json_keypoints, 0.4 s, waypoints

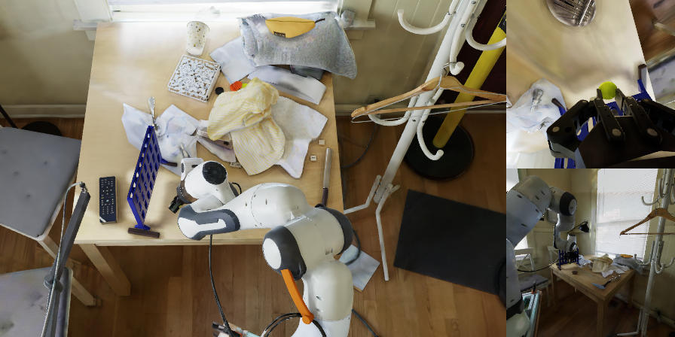R 358 578 95, 0 43 -90, -98 18 9, 28. Camera -254 72 1835, 42 17 -89, 38 -93 0
{"arm": {"points": [359.0, 526.6, 203.5, 382.1, 574.1, 93.0, 334.8, 582.6, 97.3]}}

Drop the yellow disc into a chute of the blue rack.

{"arm": {"points": [369.0, 501.4, 229.8, 373.9, 579.4, 138.2, 354.1, 580.8, 140.5]}}
